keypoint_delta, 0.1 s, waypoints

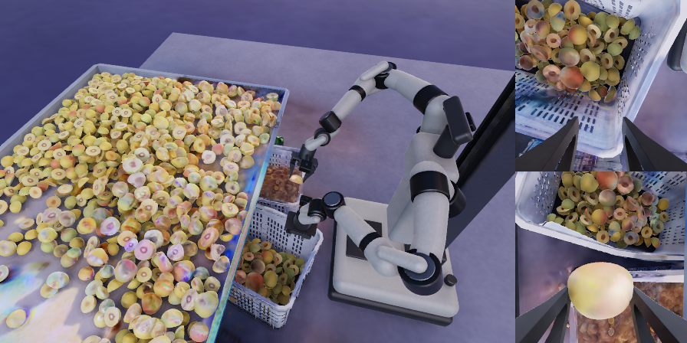R 159 929 817, -29 89 -37, -95 -22 23, 51. L 141 972 588, -10 99 9, 96 12 -24, 38. Camera 1399, 0 74 68, 100 -1 0

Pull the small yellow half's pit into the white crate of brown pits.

R489515460502503507509507504 L500503449500500504492497504
